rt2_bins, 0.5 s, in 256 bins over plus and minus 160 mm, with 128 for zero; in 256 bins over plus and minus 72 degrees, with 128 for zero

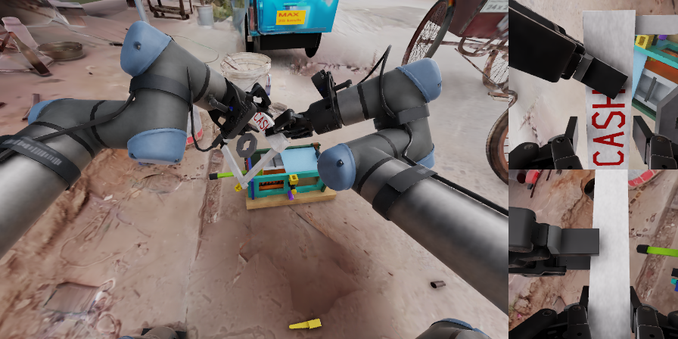R 492 -16 448, 20 82 -54, 46 -56 -69, 34. L 523 14 467, 46 -56 -69, -26 66 -71, 51. Camera 94 4 750, 66 6 -75, 6 -100 -3

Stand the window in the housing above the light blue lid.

0 159 120 110 110 130 117 255 108 153 158 128 128 128 108
